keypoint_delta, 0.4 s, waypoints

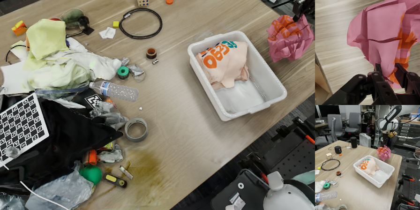R 558 611 694, 0 100 -4, -93 -2 -37, 26. Camera 794, 0 89 45, 100 0 0

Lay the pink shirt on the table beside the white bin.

R508547516478500497526502516
